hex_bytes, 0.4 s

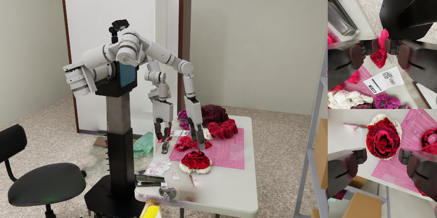R 194 757 1493, 17 99 3, -21 0 98, 101. L -10 896 1833, 0 100 0, -71 0 70, 27. Camera 900, 0 34 94, 100 0 0

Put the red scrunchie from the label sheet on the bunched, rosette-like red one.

8008008008008008000007E084A7E37F7821A71BCB
